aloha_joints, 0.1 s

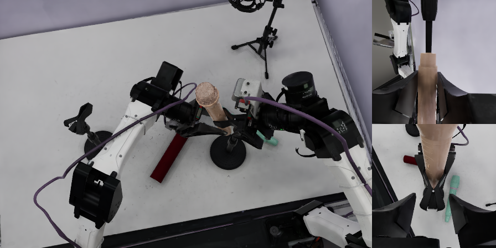R joints 16 71 84 -60 -35 -30, 257 -147 303, 39 71 -59, 87 -49 0, 63. L joints -38 127 114 -60 67 -109, 276 -118 232, -47 -79 -39, 87 -50 -2, 32. Camera 13 27 1137, 30 -6 -95, -20 -98 0
[-0.657, 2.225, 1.996, -1.056, 1.165, -1.905, 0.34, 0.274, 1.237, 1.460, -1.040, -0.610, -0.532, 0.68]

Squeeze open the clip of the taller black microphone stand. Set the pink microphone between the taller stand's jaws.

[-0.657, 2.225, 1.996, -1.056, 1.166, -1.905, 0.76, 0.274, 1.237, 1.460, -1.040, -0.611, -0.534, 0.69]
